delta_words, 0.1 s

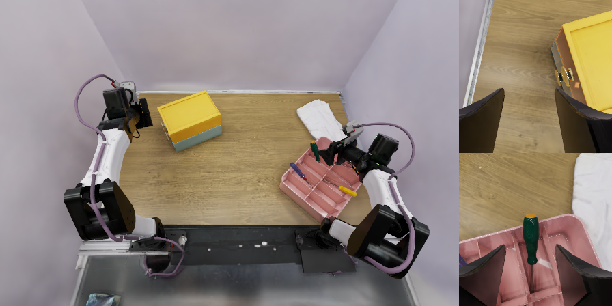R 379 705 429, -46 39 80, 87 -1 50, 59. L -345 647 522, -16 58 80, 98 0 19, 60. Camera 854, 0 87 50, 100 0 0

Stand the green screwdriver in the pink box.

R right 5 up 43 away 13 tipaway 6 ccw 1 tipright 3 open 1 L right 0 tipaway 0 close 1
